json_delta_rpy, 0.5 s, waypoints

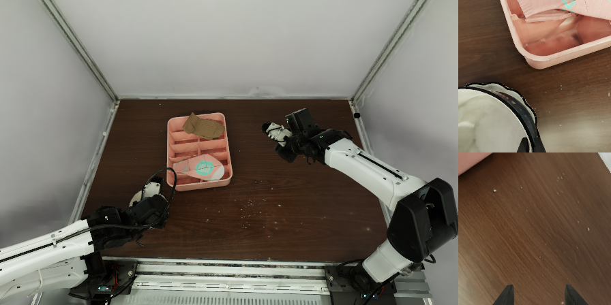R 411 -177 133, 48 26 -84, 77 -58 27, 45. L 195 227 101, 54 -8 -84, -17 -98 -2, 6. Camera 2 -19 820, 48 3 -88, 2 -100 -2

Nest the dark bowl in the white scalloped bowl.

{"right": {"position": {"x": 0.1, "y": 0.1, "z": 0.1}}, "left": {"position": {"x": 0.6, "y": 7.0, "z": -31.4}, "rotation": {"roll": 3.4, "pitch": 0.3, "yaw": 0.0}, "grip": 0.00}}
